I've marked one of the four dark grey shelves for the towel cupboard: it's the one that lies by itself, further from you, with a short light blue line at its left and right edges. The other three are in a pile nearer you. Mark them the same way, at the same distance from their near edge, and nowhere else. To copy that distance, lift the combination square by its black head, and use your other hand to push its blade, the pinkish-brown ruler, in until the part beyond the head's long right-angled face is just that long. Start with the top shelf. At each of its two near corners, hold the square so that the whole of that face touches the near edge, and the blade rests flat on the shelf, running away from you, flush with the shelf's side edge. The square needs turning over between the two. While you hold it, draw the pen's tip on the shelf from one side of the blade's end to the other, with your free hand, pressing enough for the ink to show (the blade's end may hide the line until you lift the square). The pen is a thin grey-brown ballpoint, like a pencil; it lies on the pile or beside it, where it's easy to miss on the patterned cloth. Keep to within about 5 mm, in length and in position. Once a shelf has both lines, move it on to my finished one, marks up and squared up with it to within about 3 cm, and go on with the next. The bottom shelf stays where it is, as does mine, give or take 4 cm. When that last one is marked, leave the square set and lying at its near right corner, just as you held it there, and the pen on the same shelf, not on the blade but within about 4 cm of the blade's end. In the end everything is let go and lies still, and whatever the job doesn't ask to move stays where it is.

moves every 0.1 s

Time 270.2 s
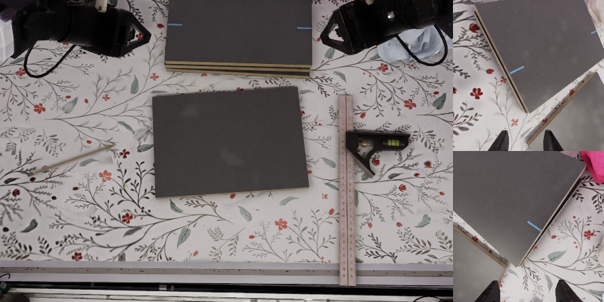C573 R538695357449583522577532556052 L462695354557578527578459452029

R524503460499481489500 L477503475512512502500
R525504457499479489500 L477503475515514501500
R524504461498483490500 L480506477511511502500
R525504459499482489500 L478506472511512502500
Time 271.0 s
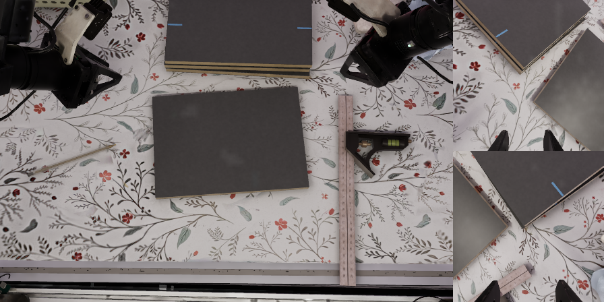C573 R544696346454588513557518581052 L452696339562573529565474428029

R526506460498483488500 L480511472509511502500
R526506457498481487500 L478510468510513502500
R525506456499479487500 L478509468511514502500
R524507458498483488500 L481511470508512502500
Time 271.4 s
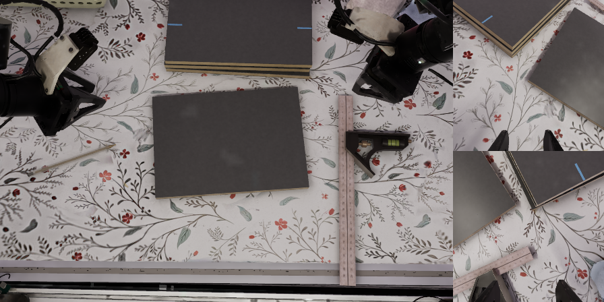C573 R548697340459591510543510590052 L447697331564571530556483419029

R527507456498481487500 L479512467509513502500
R527506455499479486500 L479512464510515502500
R525507459498483487500 L481515467507512502500
R525508455498481486500 L482516468506511502500
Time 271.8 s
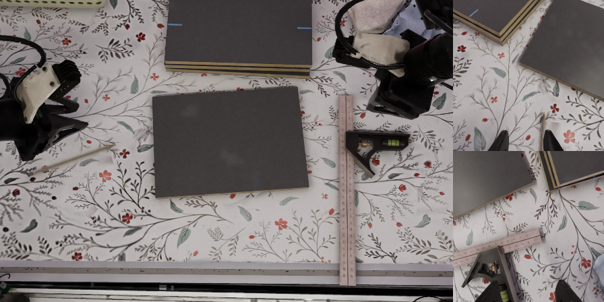C573 R552697334464593508529503596052 L442698324566569530546494412029

R526509453498479486500 L485517468506512502500
R527516452498478486500 L485525468503511502500
R526518455497480486500 L487527472502508502500
R523517463497485488500 L492523480500506501500
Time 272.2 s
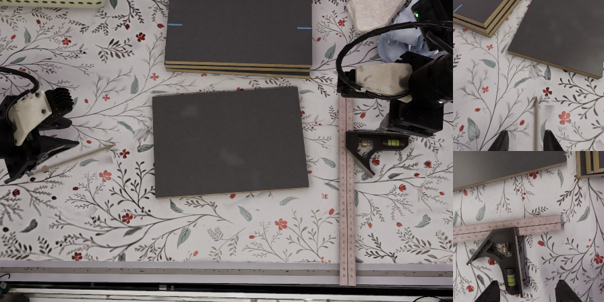C573 R556700326470595505511498599052 L438702318567568529538501408029

R519517471496490491500 L495522485499504500500
R516516476496494493500 L496520489
R514515480496496494500 L496522490
R513514480496497494500 L496524489496500500500
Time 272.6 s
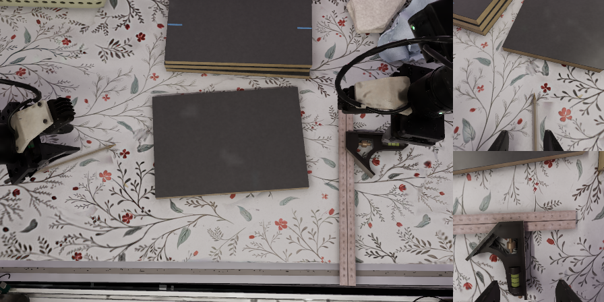C573 R557704325472596505506497600052 L438705317568568529536504407029

R513514481496497494500 L495523489495500500500
R513516480495498494500 L495521490496500500500
R513516479494498494500 L495521489495500500500
R513516479494498494500 L495520488495499499500
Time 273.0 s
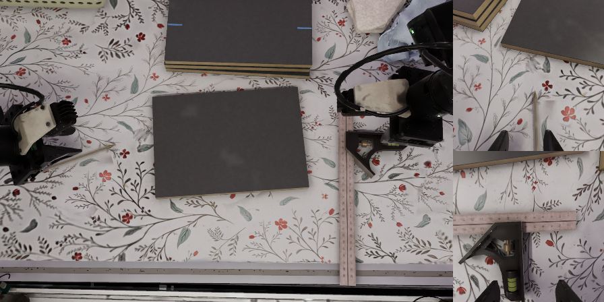C573 R557706325472596507505495600052 L438707317568568529535504406029

R513514478493498494500 L495518488495499499500
R513513478493498494500 L495515488495499499500
R513511478492499494500 L496513488495499499500
R513511477492499494500 L496513488494499500500
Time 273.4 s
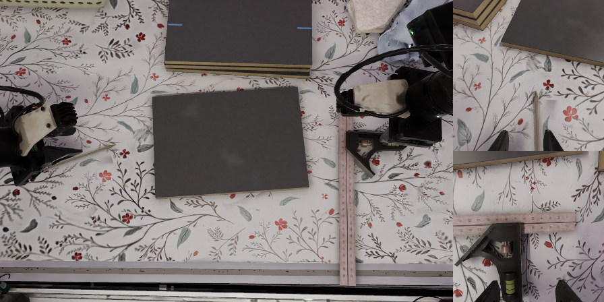C573 R557706325471596508505494600052 L438708318568567529535505407029

R514511477492499493500 L496514487494499500500
R514511477492499493500 L496512488494499500500
R512510478492499494500 L497508492496500500500
R509506483494499496500 L499503496
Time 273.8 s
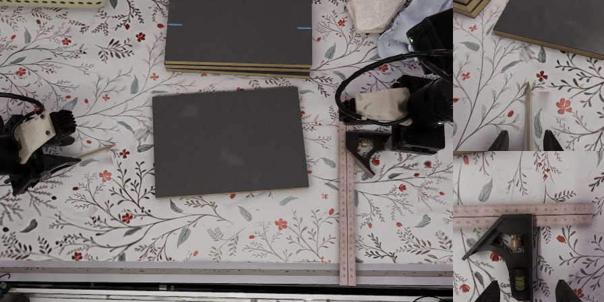C573 R559709322475597503504498600052 L437711315568568527536501407029

R506502488496499497500
R503500493
R501498497
R500498500
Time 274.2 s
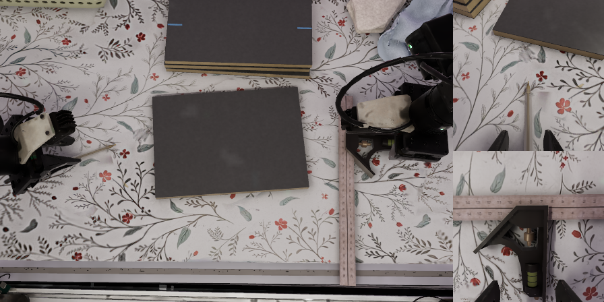C573 R560709319478598500503501600052 L437711315568568527536501407029

R499498501
R499498502
R499498502
R499498502
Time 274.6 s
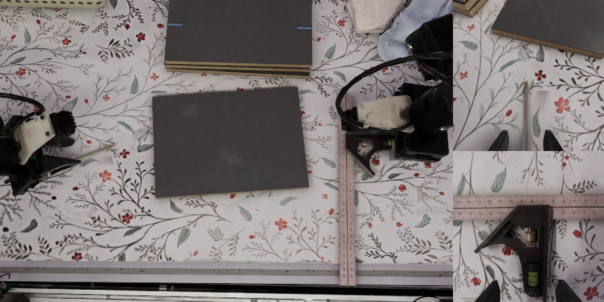C573 R560709319478598500503501600052 L437711314568568526536500407029

R499498502
R499498502
R499499502
hold
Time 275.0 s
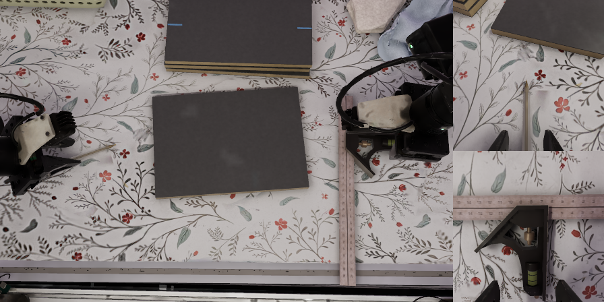C573 R560709319478597500503500600052 L437711314568568526536500407029

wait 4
R500505502500501501493 L500505501500500500494
R502509503500502501493 L500509501500500500494
R503512503 L500512501
R504514502 L500512501
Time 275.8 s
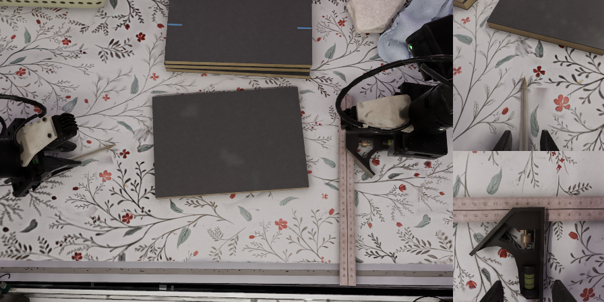C573 R560710320477597502503499600045 L437714314568569524536498407024

R502515501 L500509503
R502516501 L501508504503500499500
R503518499 L501508504503500499500
R503518498497502500500 L501507504503499499500
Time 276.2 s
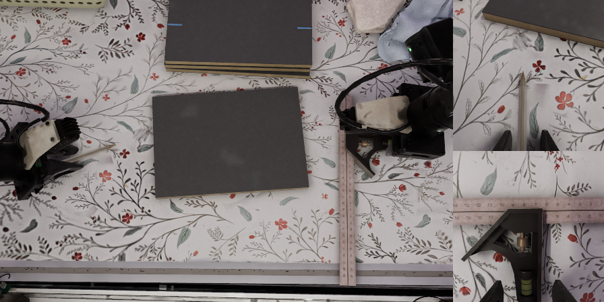C573 R560712321476597503503497600045 L437717313568569524535498406024

R503516498497502500500 L501503504503500499500
R503512499497502500500 L500502503
R503510499497501500500 L499502502
R503510499497501499500 L499502501
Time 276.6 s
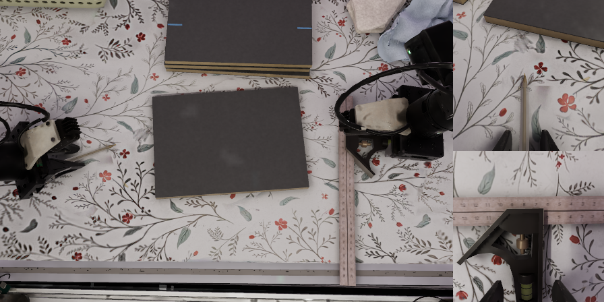C573 R560713321476597504503497600045 L437717314569568525535499406024

R503510498496501499500 L499502501
R503510498496502499500 L499502501
R503508498497501499500 L499502501
R502504499 L499502500
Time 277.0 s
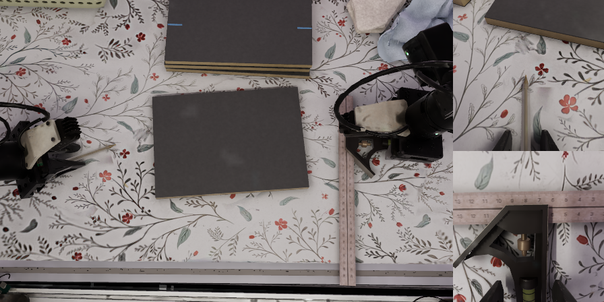C573 R561715320477597501504499600045 L438717314569567526535500406024

L498502500
L498502499
L498502499
L498502499
L498502499
L498502499
L498502499
L499502499
L498502499
L499502499
L499502499
L499502499
L499502499
L499502499
L499502499
R500500500500500500460 L499502499499499501476
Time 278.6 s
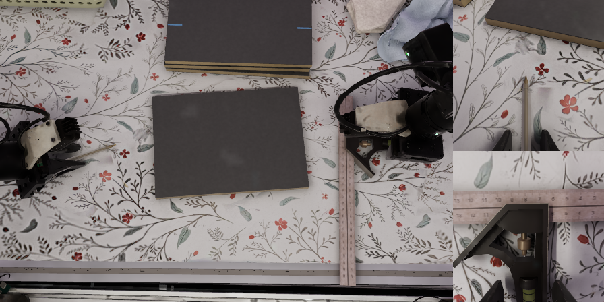C573 R561715320477597501504500600037 L437717315569567527535501406018

R499500500500500500460 L499502499499499501476
R499500500500500500472 L499502498499499501489
R500500500499500500473 L500502498498500500494
R500500500499500500473 L500502497498500500494
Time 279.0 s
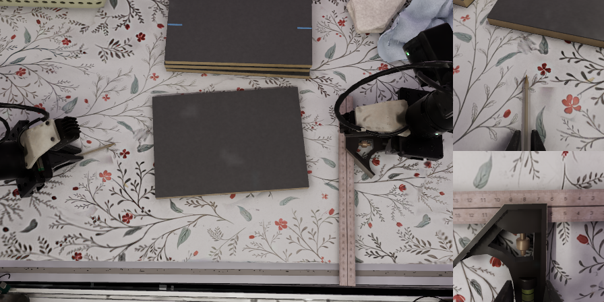C573 R561715320477597502504499600028 L437717315569567527535502406007

R499500500499500500473 L500502498498500500494
R501488500 L500495497
R502476499 L500488497
R503463500 L500480498
R502450503 L501472499
R492448504505499503490 L505465504501501500494
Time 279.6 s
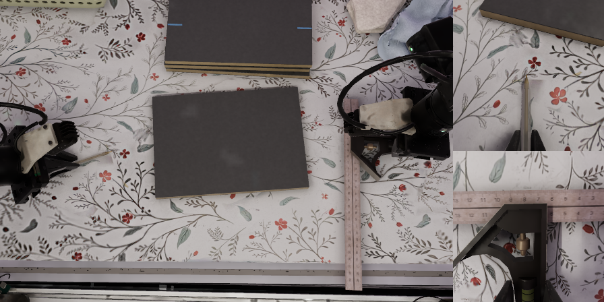C573 R562710319479598497505504600028 L436716311567571524536497407007

R483452501506498503490 L509459509502501500494
R470466493505497503490 L514461513501502502494
R459477487503497503490 L517466511498502504494
R460482489503498503490 L518473508497502504494
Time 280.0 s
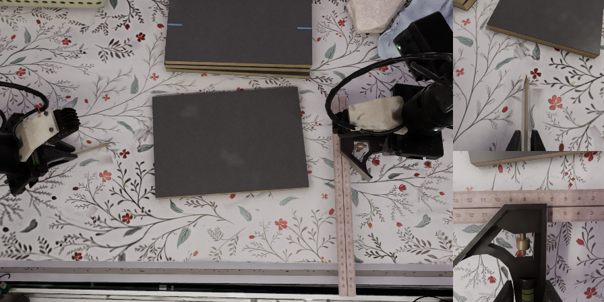C573 R555705315478598497500503600028 L438709313563574521536496407007

R459482492505500504490 L517478507496501505494
R458483496506501505490 L516480507496501505494
R452483497507501506490 L517480509496501505494
R459483501507501506490 L515482510498501503494
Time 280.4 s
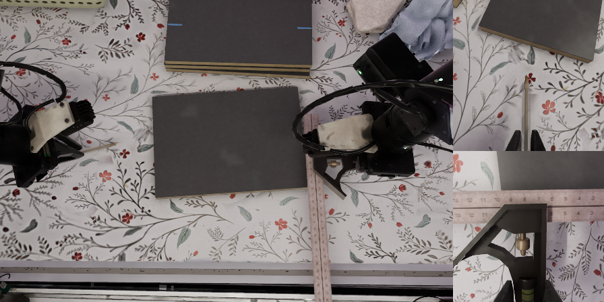C573 R545704309478598496497504600028 L440706313557581515535492407007

R457483503507502506490 L515482509498501503494
R455485503506502506490 L516482508498501503494
R448486501506501506490 L519480509498502504494
R454487501506500506490 L517480510
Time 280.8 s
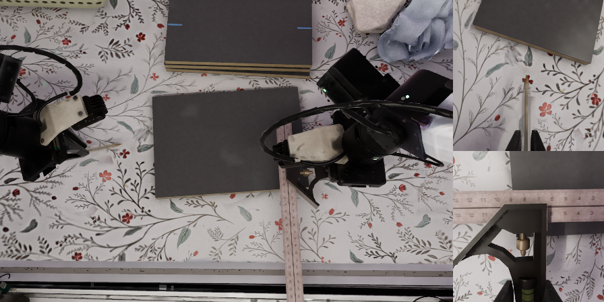C573 R534704305477597496495503600028 L443705313552585509535489407007

R454486501506501507490 L517481509499501502494
R453485501506502507490 L517481508498501503494
R446484500507501507490 L520480509497501503494
R452484501506500508490 L519480510
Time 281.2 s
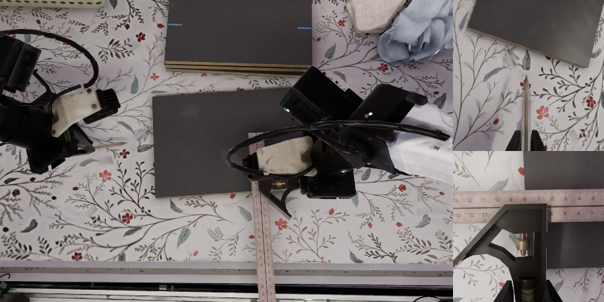C573 R524704301477597497493502600028 L445704314546589504535486407007

R452484500506500508490 L517481508498501502494
R452484500506501508490 L517482507497501503494
R444484498506501508490 L520480508497501504494
R450484499506500508490 L519481507
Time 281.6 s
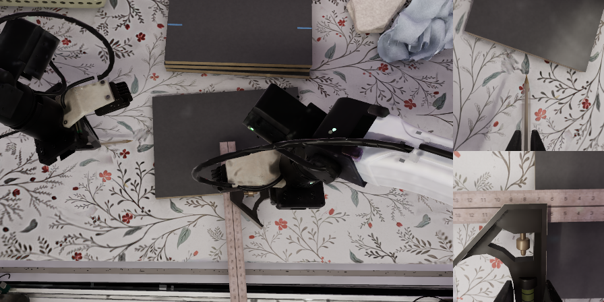C573 R513705298476597497491501600027 L447702315540592498536482408007

R450483497506500509490 L518482505498501502494
R450483498506501509490 L518482504497501503494
R443482497506501509490 L520480506496501504494
R450482498506500509490 L518482506
